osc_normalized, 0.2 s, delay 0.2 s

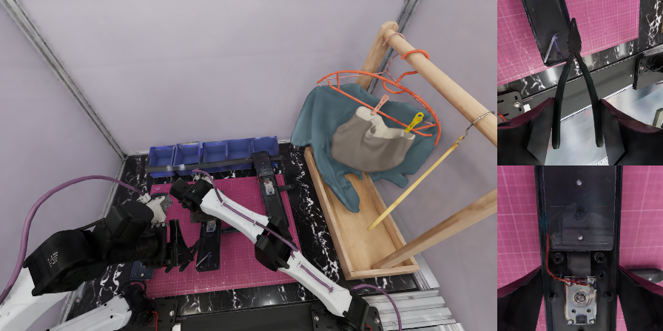R 304 134 53, 39 -2 -92, 13 -99 7, 74. L 108 154 251, 38 -45 -81, -5 -88 47, 51. Camera -45 -30 817, 62 3 -78, 3 -100 -2

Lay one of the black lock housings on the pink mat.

[-0.002, 0.003, -0.005, 0.001, -0.002, -0.006, -1.00, 0.000, 0.000, 0.000, 0.000, 0.000, 0.000, 0.77]
